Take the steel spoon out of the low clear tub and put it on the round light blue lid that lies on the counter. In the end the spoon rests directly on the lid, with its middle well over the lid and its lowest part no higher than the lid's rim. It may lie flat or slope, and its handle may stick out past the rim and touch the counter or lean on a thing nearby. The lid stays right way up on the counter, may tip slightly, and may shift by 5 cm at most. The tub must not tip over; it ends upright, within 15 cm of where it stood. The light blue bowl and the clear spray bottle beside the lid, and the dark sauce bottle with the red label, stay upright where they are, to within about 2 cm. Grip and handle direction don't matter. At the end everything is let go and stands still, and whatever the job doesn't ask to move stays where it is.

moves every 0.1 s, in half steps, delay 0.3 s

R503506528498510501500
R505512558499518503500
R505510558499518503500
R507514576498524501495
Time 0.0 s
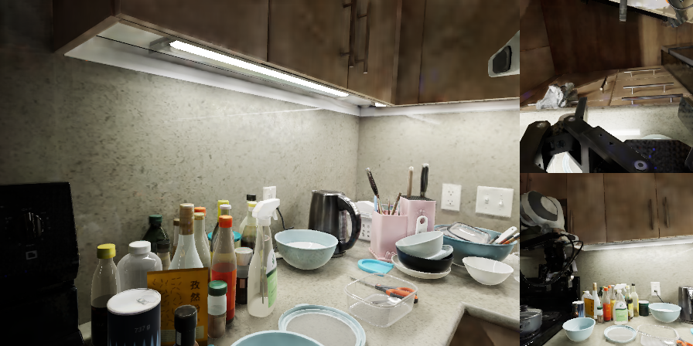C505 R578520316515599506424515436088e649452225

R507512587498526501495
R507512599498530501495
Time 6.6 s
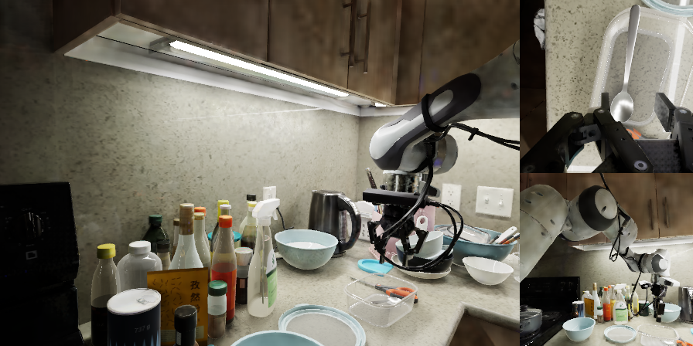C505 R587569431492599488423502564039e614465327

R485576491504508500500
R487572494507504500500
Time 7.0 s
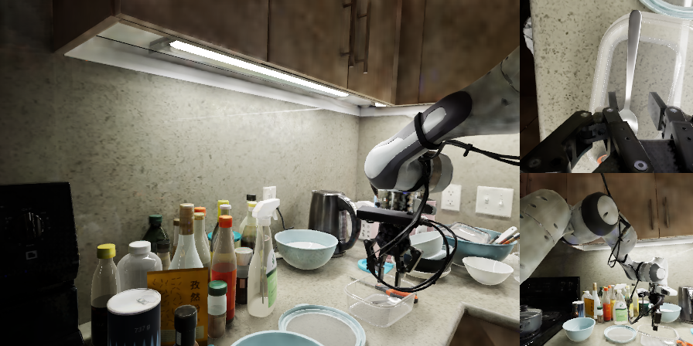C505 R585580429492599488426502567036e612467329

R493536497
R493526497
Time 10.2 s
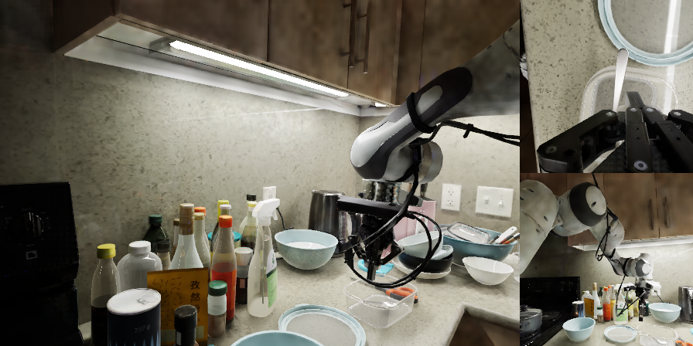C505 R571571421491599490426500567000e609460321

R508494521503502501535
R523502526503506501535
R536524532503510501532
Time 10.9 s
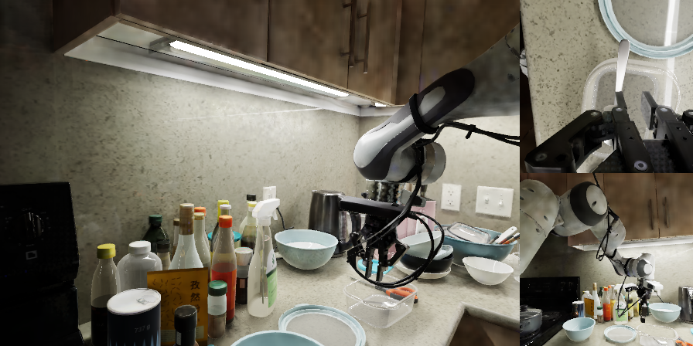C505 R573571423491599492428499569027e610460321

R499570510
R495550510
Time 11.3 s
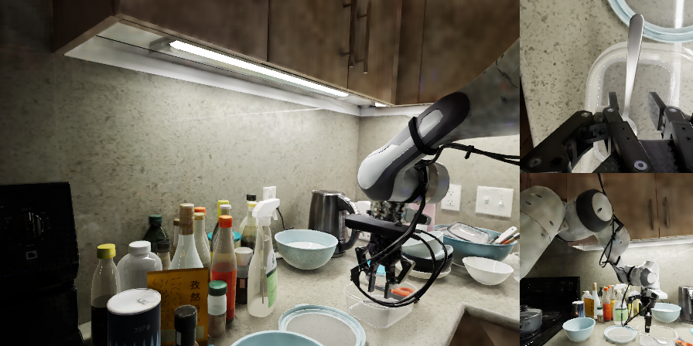C505 R577583424491599492431500572035e610464325

R492512510
R492508510501502502465
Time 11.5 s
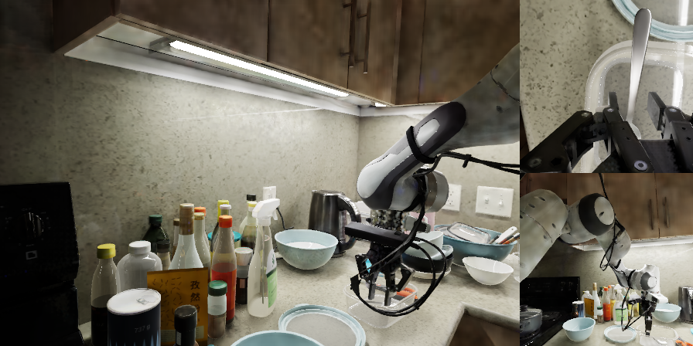C505 R578586424492599492431500572035e610466327

R492506510501502502465
R492506510501502502468
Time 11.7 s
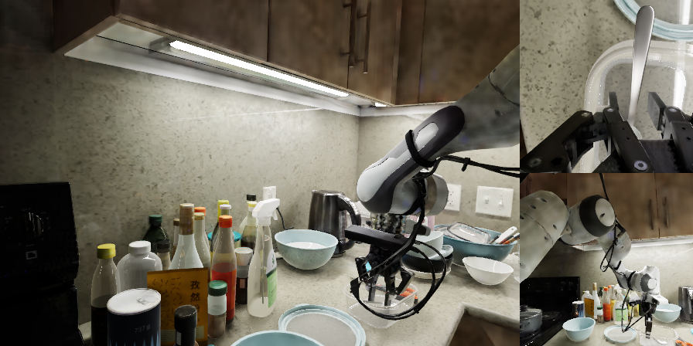C505 R578588424492599492431500573035e609466327

R492506510501502502479
R492506510501502502488
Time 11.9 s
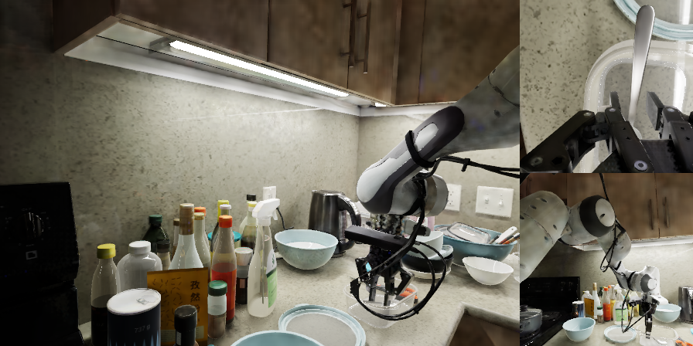C505 R578588424492599492431500573022e609466327

R494504509501502502491
R494504509501502502492
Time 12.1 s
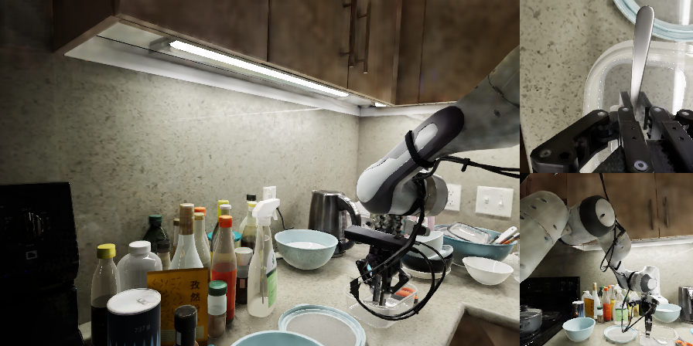C505 R577588425492599492431500572009e609466327

R497504507500502500492
R499506506
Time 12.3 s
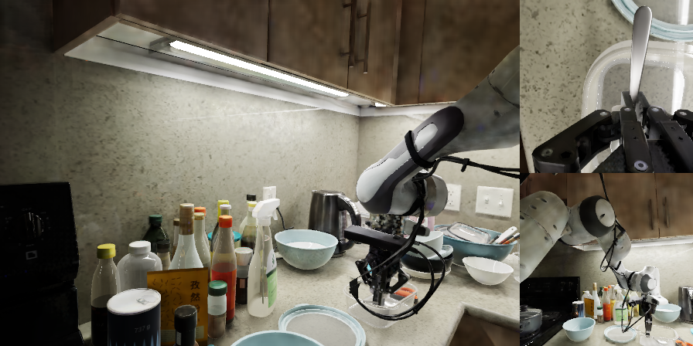C505 R577588425491599492431500573009e609467327

R499504503
R500504500
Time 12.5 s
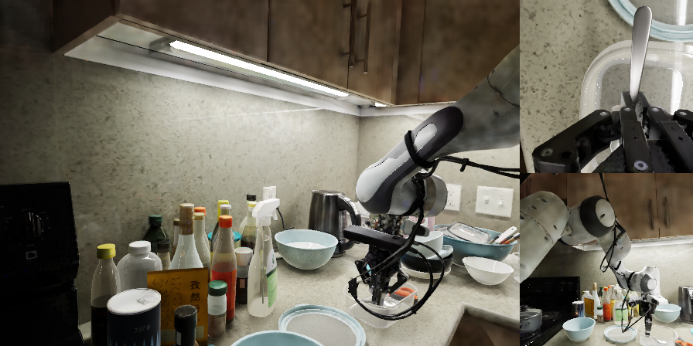C505 R577588425491599493432499573009e609467327

R502504499
R501484497
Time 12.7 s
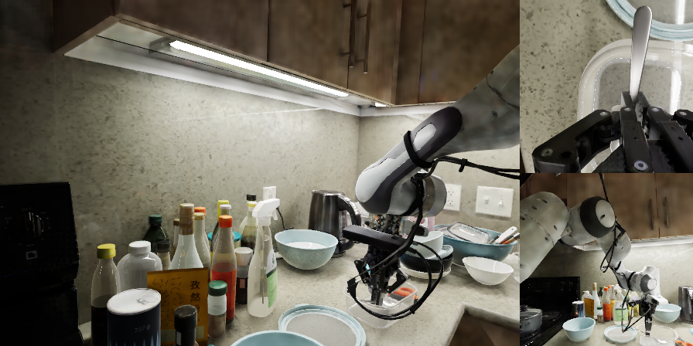C505 R576588426491599493432499573009e609467327

R500466496
R493424493
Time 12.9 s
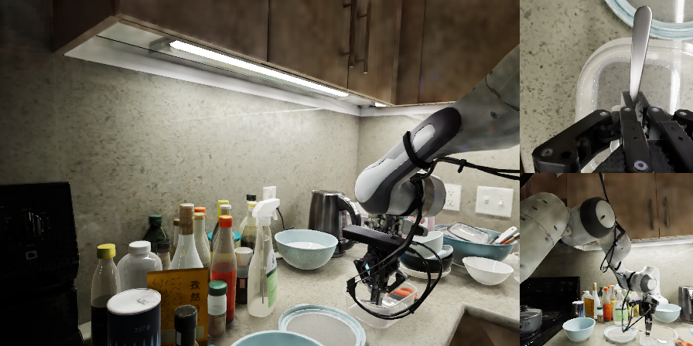C505 R576588426491599493432499573009e609467328

R485382488
R465356474
R451344462
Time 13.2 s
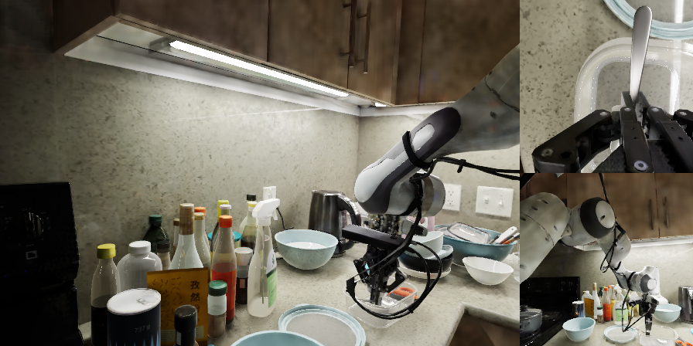C505 R576587427491599494432498574009e608467327

R464382461
R485424467
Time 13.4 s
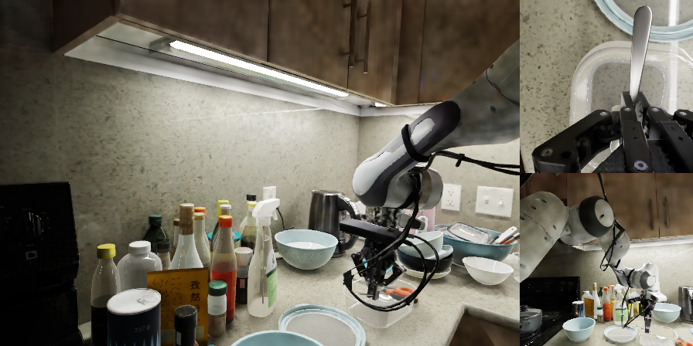C505 R573580427490599494432498574009e608465325

R506462475
R519480481
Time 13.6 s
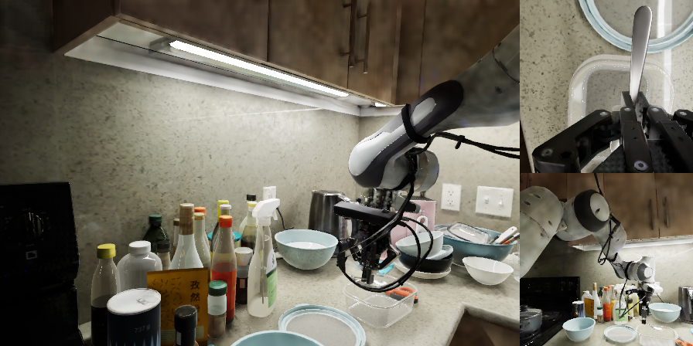C505 R569572426490599494432498574009e608462323

R522484482
R520484483
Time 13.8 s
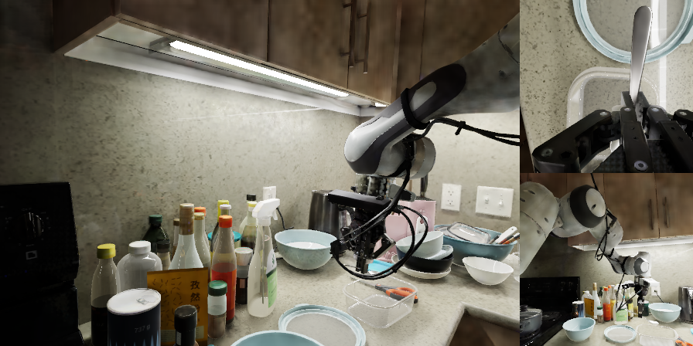C505 R566567424489599494432497574009e607460321

R517482485
R513482487
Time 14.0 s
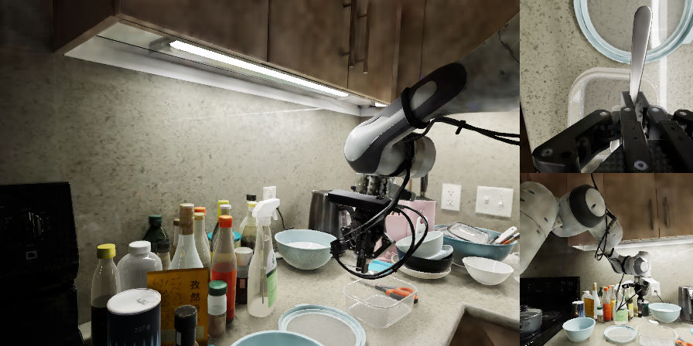C505 R566567424490599493432498574009e607460321

R508486490
R505492492
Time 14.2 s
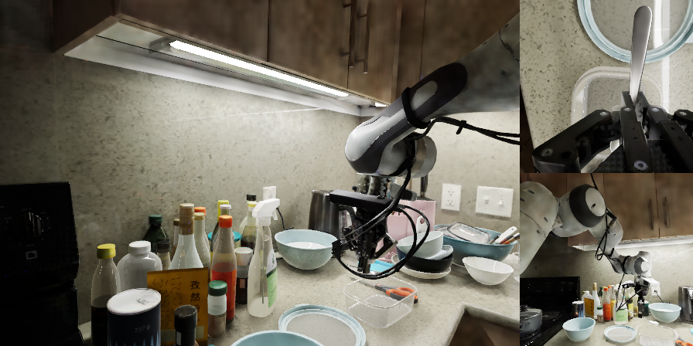C505 R567567423491599493432499574009e608460320

R500498496
hold
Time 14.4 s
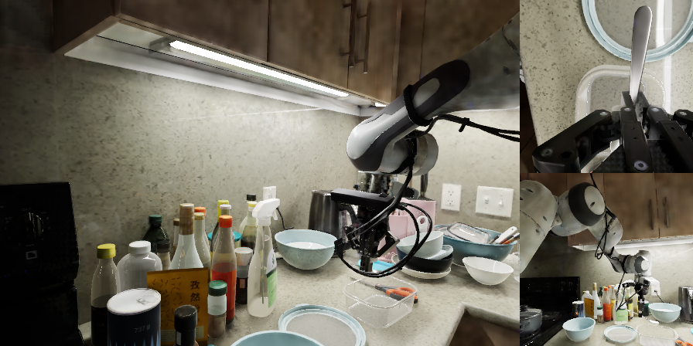C505 R568565423491599493432499573009e608459319

R496504500
R497504502
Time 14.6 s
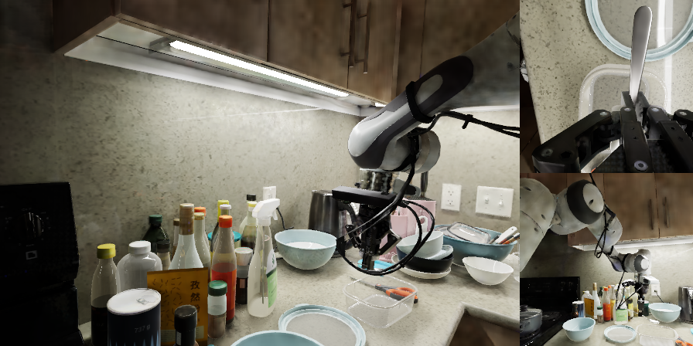C505 R569564422491599493432500573009e608458319

R496502505
R498502504
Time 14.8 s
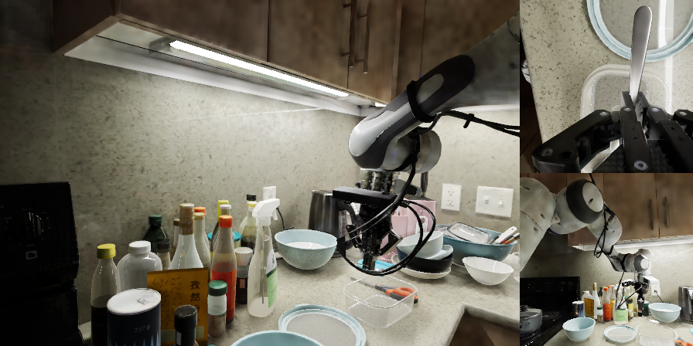C505 R569565422491599492432500573009e608458319

R499502506
R499502506
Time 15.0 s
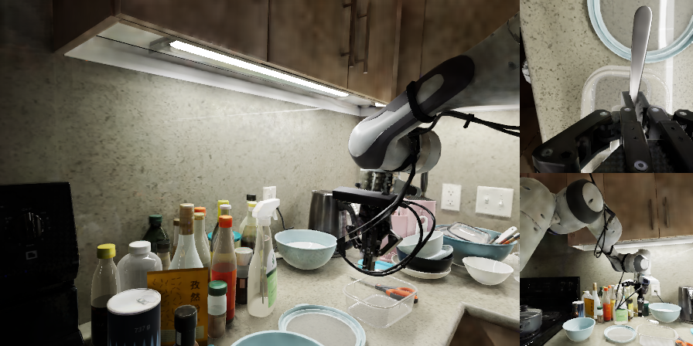C505 R569565422491599492432500573009e608458319

R499502506
R499502506
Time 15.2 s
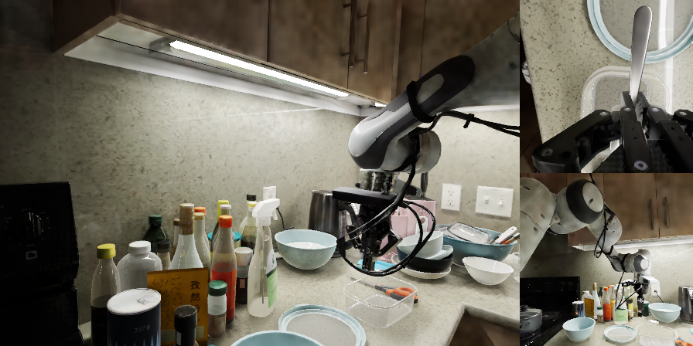C505 R569565422491599492432500573009e608458319

R471502492505500497491
R445502480511500491492
R448502480509500492491
R435504467513500490492
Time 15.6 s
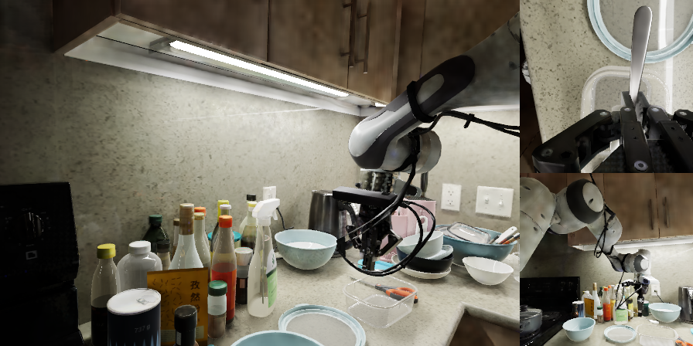C505 R568565421492599492432500573009e608458319

R434502461513500487491
R432502457515502486492
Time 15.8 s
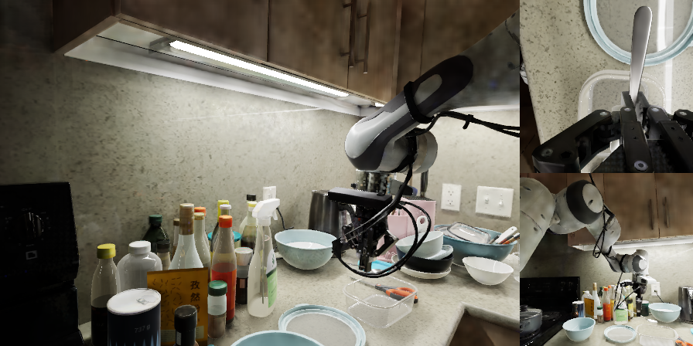C505 R565565421493600494432500573009e607458318

R427508453517502485491
R427516453518502484492
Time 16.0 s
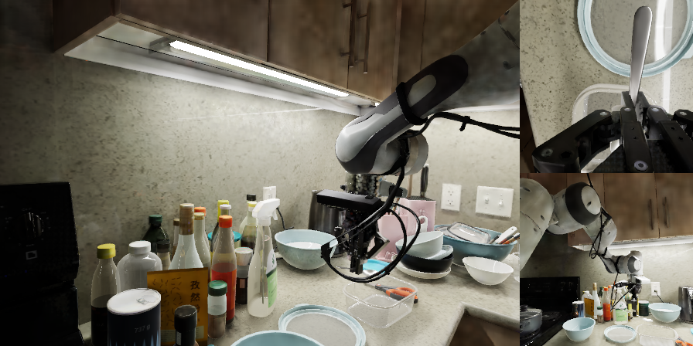C505 R560566419496600496432500573009e605458317

R433520456517502485491
R444538462517502485491
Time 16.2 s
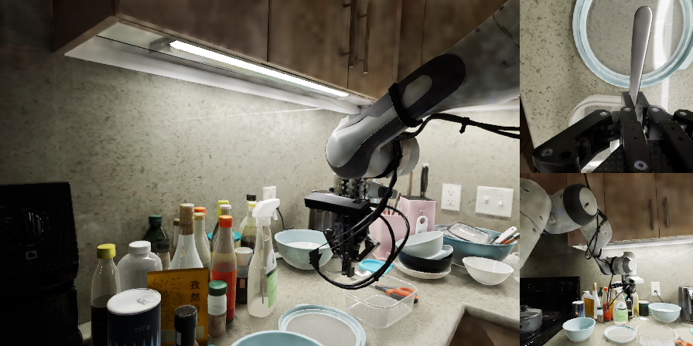C505 R552566415501600500432500573009e602457315

R453554470518502484492
R460564477517502485491
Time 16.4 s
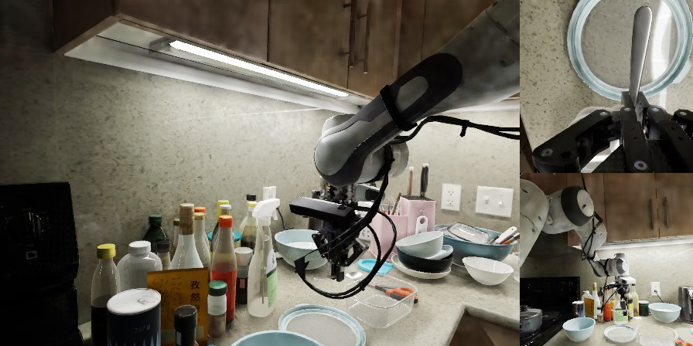C505 R546568411505600504432500574009e599457313

R471578487513500487491
R482580497510500489492
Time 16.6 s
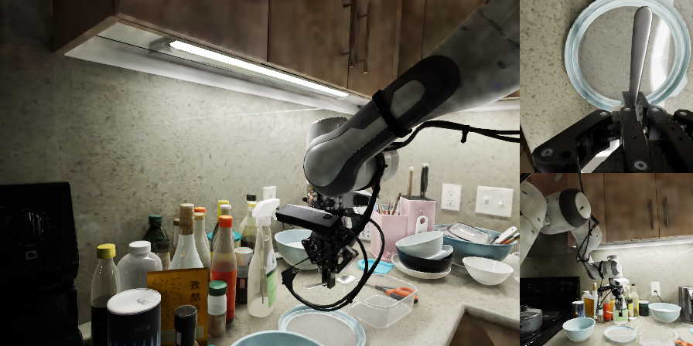C505 R542570408508599507433500574009e597457312

R490574506509500492492
R495562510509500495491
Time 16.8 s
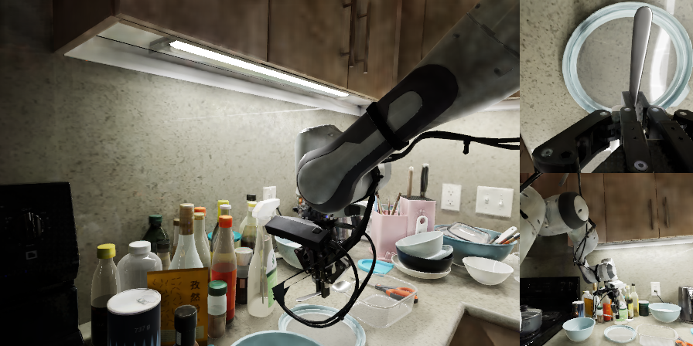C505 R538576405513599511433500574009e593459311

R495548510507500496491
R496538509505500497491
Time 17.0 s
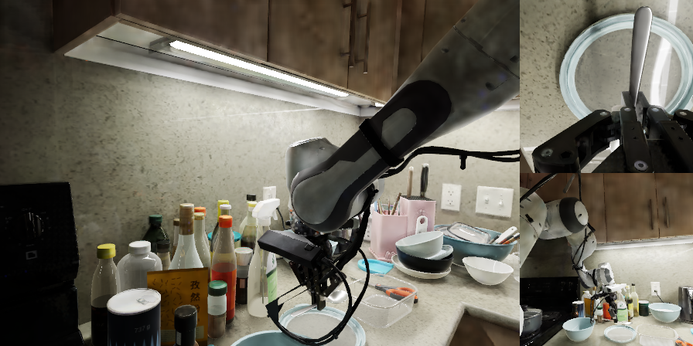C505 R537582404515598512433501574009e591461312

R497530511
R497526511
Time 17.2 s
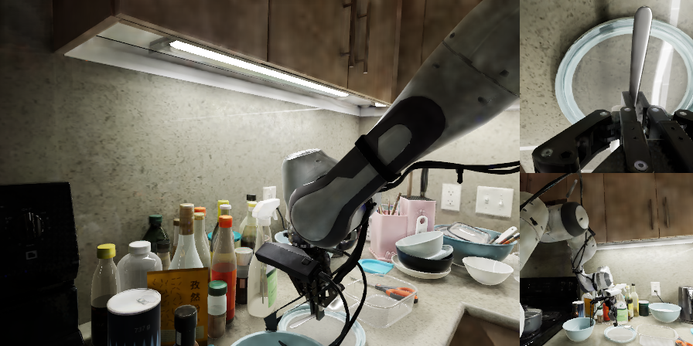C505 R537585404516598513433501574009e590462313

R497524514
R497524514
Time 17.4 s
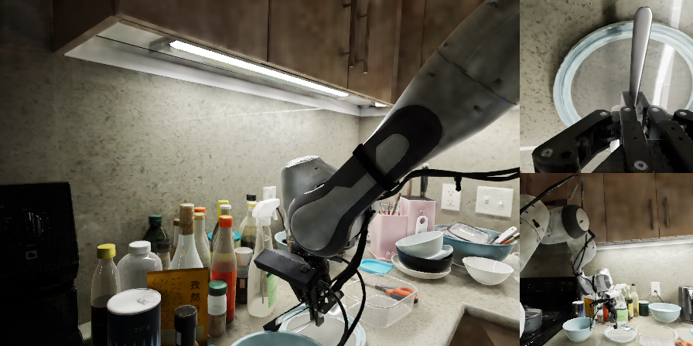C505 R537588404517598513433501574009e588464314

R496524512
R496522512
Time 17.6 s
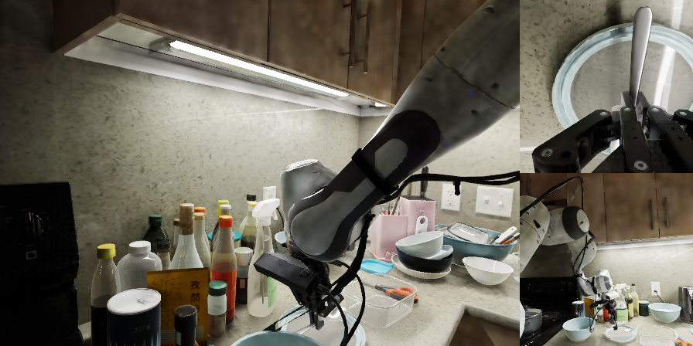C505 R537590404517598513433501575009e588464314

R496516512
R497510514
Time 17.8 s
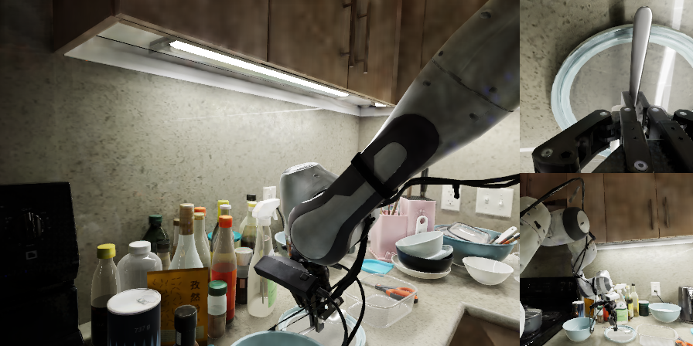C505 R537591404517598513433501575009e588465314

R497506514
R497504514
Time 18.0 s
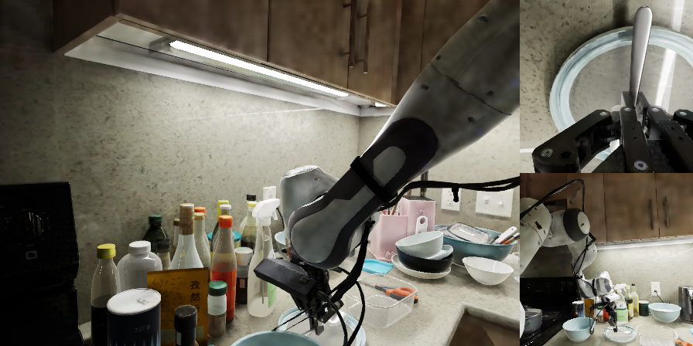C505 R537592404517598513433501575009e587465315

R497504514
R497504514
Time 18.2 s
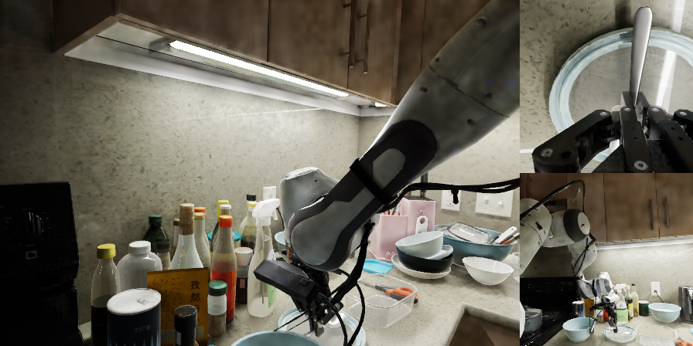C505 R537593404517598513433501575009e587466315

R496504512
R495504508
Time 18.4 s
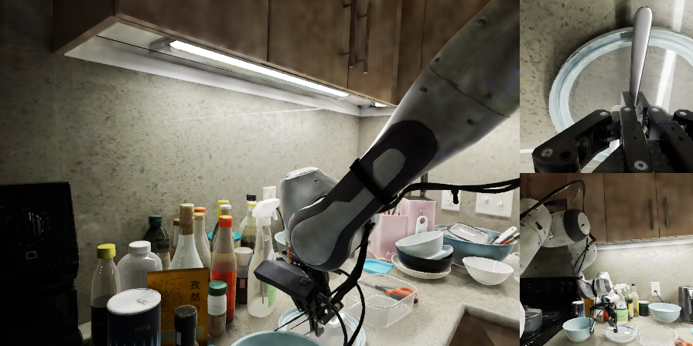C505 R537593404517598514433501575009e587466315

R496502505
hold
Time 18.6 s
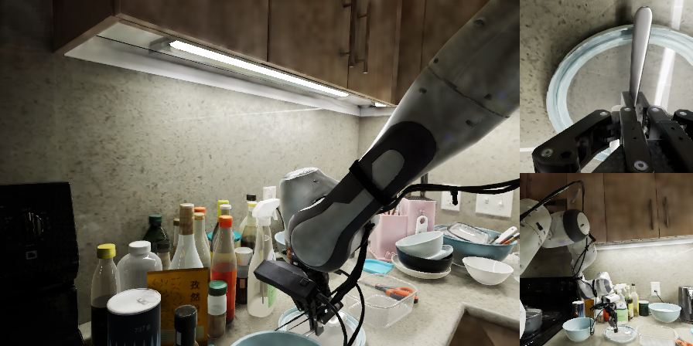C505 R537593405517597515433500574009e586466315

hold
hold
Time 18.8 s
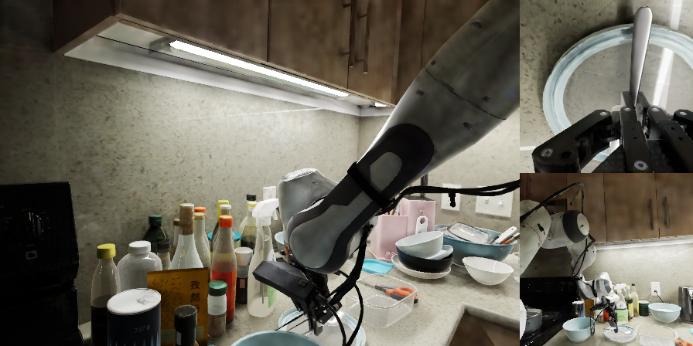C505 R536593405517597515433500574009e586467315

hold
hold
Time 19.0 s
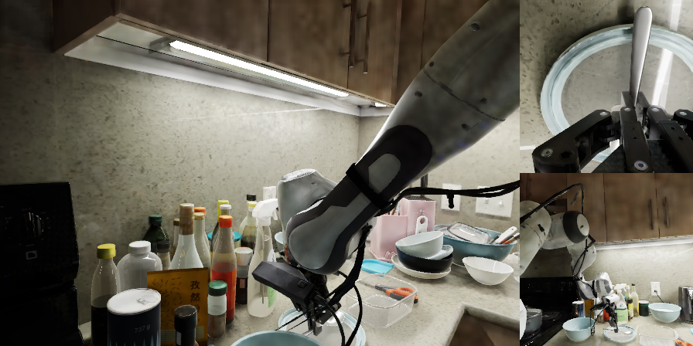C505 R536593406517597516433500574009e586467315

hold
R501500497500500500525
R501500497500500500525
R501500497500500500524
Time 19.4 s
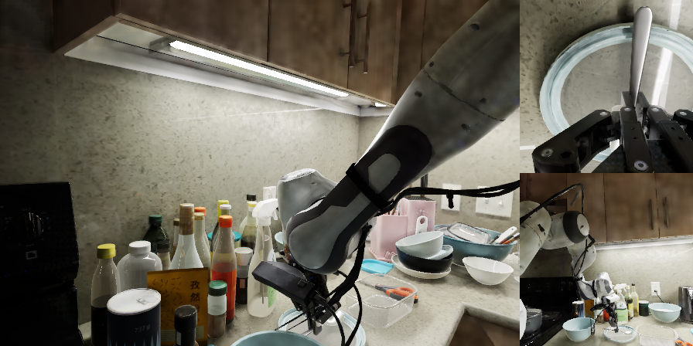C505 R536593406517597516433500574009e586467315

R501500497500500500514
R501500497500500500505
